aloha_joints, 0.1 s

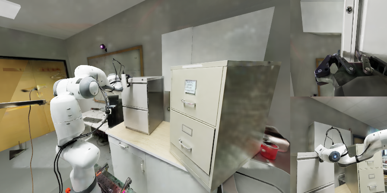R joints 8 -1 14 -102 -110 146 22, 711 206 661, 98 -17 3, 3 0 -100, 62. Camera -176 -552 734, 81 54 -23, 54 -84 -5
[0.140, -0.025, 0.239, -1.778, -1.914, 2.554, 0.390, 0.71]

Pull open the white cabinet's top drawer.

[0.141, 0.009, 0.240, -1.738, -1.918, 2.557, 0.380, 0.71]
